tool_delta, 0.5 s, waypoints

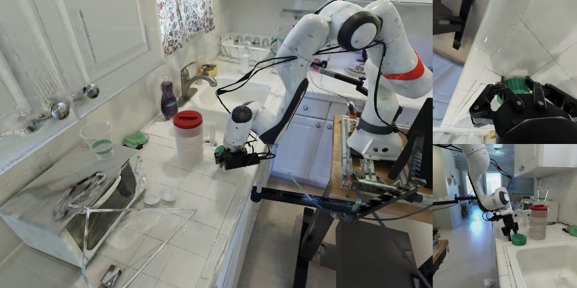R 52 770 827, -10 94 32, -96 -1 -26, 62. Camera 780, 0 62 78, 100 0 0

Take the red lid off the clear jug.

R461476511485498456499
